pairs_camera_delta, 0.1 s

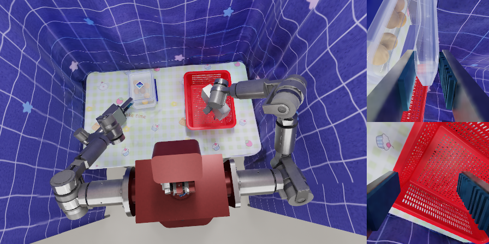R 141 -48 1075, 2 30 95, -56 -79 26, 58. L -289 -113 1206, 60 -73 33, -4 -44 -90, 21. Camera 1224, -1 -30 -95

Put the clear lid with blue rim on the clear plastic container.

R: position x=+0 y=+0 z=+0 grip=-1 | L: position x=+1 y=+2 z=+1 rotation rx=+0.3 ry=-0.2 rz=-0.1 grip=-21
